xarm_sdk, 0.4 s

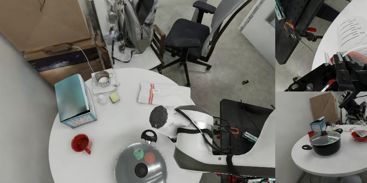R 388 -11 180, -56 -12 -82, 65 56 -52, 5. Camera 602 178 888, 11 -45 -89, -97 -24 0
arm.set_servo_cartesian([388.3, -11.2, 180.4, -147.7, -13.4, 122.2])
arm.set_gripper_position(45)

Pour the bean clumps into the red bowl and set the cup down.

arm.set_servo_cartesian([339.9, 65.3, 168.7, -162.7, 11.0, 108.9])
arm.set_gripper_position(0)
